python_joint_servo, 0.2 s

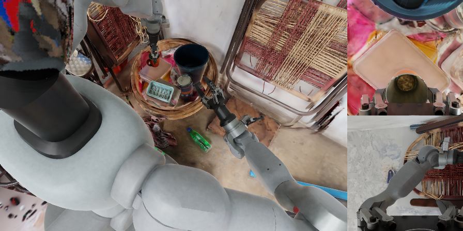R joints -5 37 -68 88 134 -25 -65, 433 -27 518, 22 89 39, 9 38 -92, 86. L joints 139 76 -29 -49 -108 30 49, 592 357 288, -6 4 -100, -68 -73 1, 63. Camera -28 -249 1122, 40 30 -86, 60 -80 0
right.servo_j([-0.079, 0.638, -1.195, 1.542, 2.331, -0.438, -1.138])
right.gripper.move(0.086)
left.servo_j([2.423, 1.328, -0.498, -0.850, -1.893, 0.516, 0.847])
left.gripper.move(0.063)

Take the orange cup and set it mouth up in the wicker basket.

right.servo_j([-0.075, 0.638, -1.199, 1.543, 2.334, -0.435, -1.140])
right.gripper.move(0.087)
left.servo_j([2.447, 1.329, -0.500, -0.824, -1.894, 0.516, 0.845])
left.gripper.move(0.022)
